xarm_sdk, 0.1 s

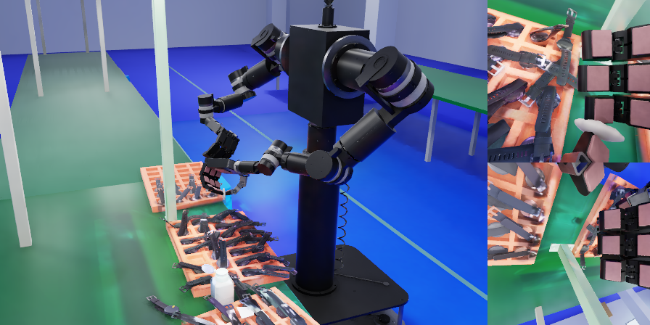R 345 -282 203, -37 55 -75, 69 70 17, 45, tips -26 92 160, -31 136 163, -36 158 141, -33 178 115. L 385 -147 106, -31 -49 -81, -92 37 13, 8, tips -18 -100 157, -31 -109 130, -40 -124 103, -38 -142 78. Camera 940 1680 945, -32 -88 -34, -94 34 0
right.set_servo_cartesian([345.3, -282.3, 203.0, 166.9, -39.6, 143.7])
right.set_gripper_position(324)
right.move_thumb(-25.7, 91.7, 160.2)
right.move_index(-30.8, 135.6, 163.5)
right.move_middle(-35.7, 158.2, 140.6)
right.move_ring(-33.1, 178.2, 114.8)
left.set_servo_cartesian([385.0, -146.7, 106.0, 170.9, -34.7, -106.5])
left.set_gripper_position(57)
left.move_thumb(-18.3, -99.6, 156.9)
left.move_index(-31.2, -109.0, 130.3)
left.move_middle(-40.0, -123.9, 103.5)
left.move_ring(-38.0, -141.6, 77.7)

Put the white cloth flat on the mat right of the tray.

right.set_servo_cartesian([345.2, -282.5, 202.9, 166.9, -39.5, 143.7])
right.set_gripper_position(319)
right.move_thumb(-25.8, 91.6, 160.3)
right.move_middle(-35.3, 158.9, 141.1)
left.set_servo_cartesian([383.0, -150.0, 101.7, 170.9, -34.7, -106.5])
left.set_gripper_position(50)
left.move_thumb(-18.2, -99.4, 157.4)
left.move_index(-30.8, -109.5, 130.7)
left.move_middle(-40.1, -123.6, 103.3)
left.move_ring(-38.1, -141.3, 77.5)
